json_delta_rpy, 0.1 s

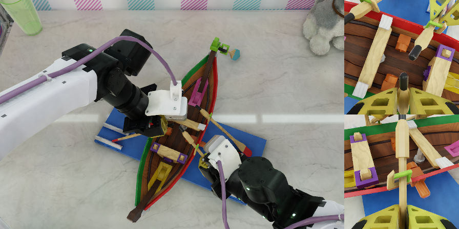R 229 -56 78, 63 60 -49, 71 -70 7, 6. L 290 42 123, -7 -50 -86, -100 7 4, 11. Camera 12 2 714, 46 3 -89, 1 -100 -2

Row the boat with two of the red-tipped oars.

{"right": {"position": {"x": 1.3, "y": -0.4, "z": 0.0}, "rotation": {"roll": 0.0, "pitch": -0.1, "yaw": -1.6}, "grip": 0.00}, "left": {"position": {"x": 2.6, "y": -0.8, "z": 0.0}, "rotation": {"roll": 0.0, "pitch": 0.1, "yaw": 1.3}, "grip": 0.00}}
